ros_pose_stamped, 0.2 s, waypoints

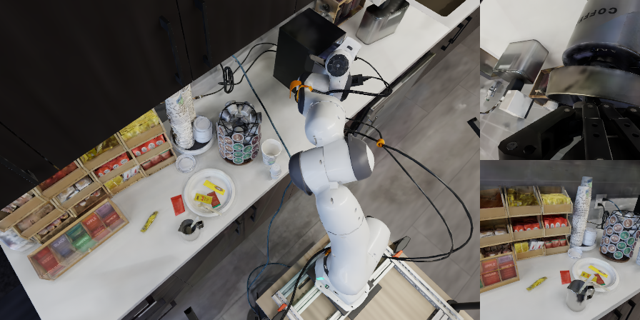R 581 -549 348, 35 -68 -64, 64 67 -37, 1. Camera 100 388 1344, 34 -28 -90, -63 -77 0
pose: {position: {x: 0.5807, y: -0.5486, z: 0.3478}, orientation: {x: 0.269, y: 0.865, z: -0.304, w: 0.295}}
gripper: {position: 0.0005}

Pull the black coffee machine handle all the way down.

pose: {position: {x: 0.5702, y: -0.5350, z: 0.3851}, orientation: {x: 0.269, y: 0.870, z: -0.285, w: 0.300}}
gripper: {position: 0.0405}
